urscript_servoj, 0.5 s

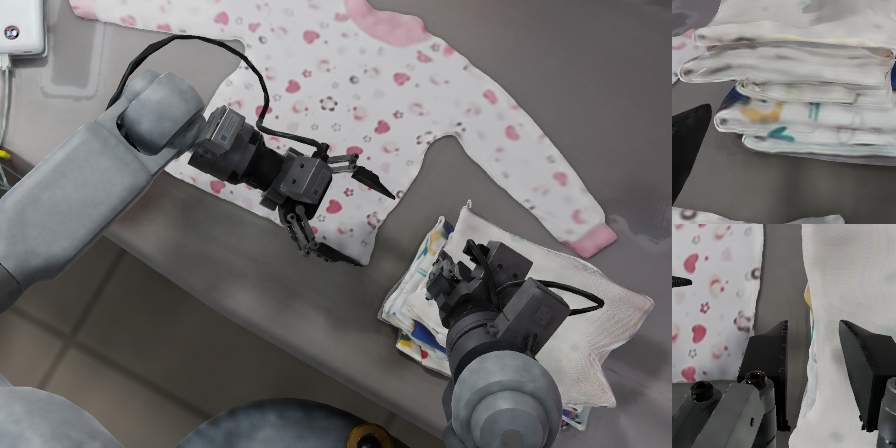R joints -57 74 -11 126 89 -37 79, 372 29 128, 49 31 -82, -1 -93 -36, 26. L joints 58 -45 -10 -86 -28 -11 73, 367 125 102, 4 -95 -31, -100 -4 0, 93. Camera 152 65 1149, 19 10 -98, 47 -88 0
servoj([-1.0010, 1.2880, -0.1996, 2.1931, 1.5617, -0.6402, 1.3820]) # right
rq_move(188) # right
servoj([1.0085, -0.7792, -0.1682, -1.4958, -0.4929, -0.1983, 1.2786]) # left
rq_move(13) # left

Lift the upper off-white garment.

servoj([-0.9308, 1.2886, -0.2601, 2.1703, 1.6166, -0.6057, 1.4447]) # right
rq_move(190) # right
rq_move(14) # left
